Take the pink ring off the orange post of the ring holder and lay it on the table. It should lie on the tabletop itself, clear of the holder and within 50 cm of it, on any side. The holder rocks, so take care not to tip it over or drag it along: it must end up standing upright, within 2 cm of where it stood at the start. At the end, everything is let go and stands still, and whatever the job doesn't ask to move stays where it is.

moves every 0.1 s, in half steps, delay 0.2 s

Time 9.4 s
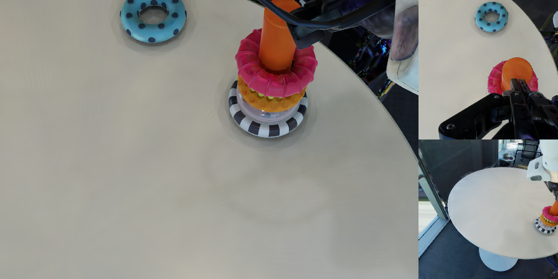C563 R528593329464581546582504557000e588480398

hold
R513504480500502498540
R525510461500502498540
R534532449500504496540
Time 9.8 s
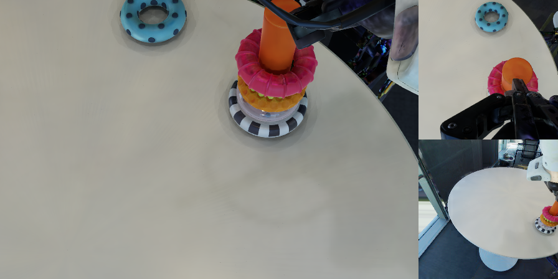C563 R528593329464581546582504557004e588480397

R536548445502506494540
R532556451502508492540
R521558465502508492540
R513552474502508494540
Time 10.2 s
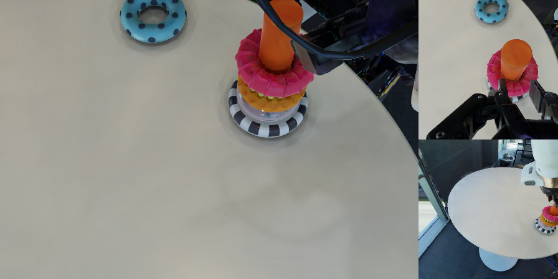C563 R533598324464581546582504557042e586481393

R507544480500506494537
R505534482500506496527
R503526484500504496518
R501518484500504498508
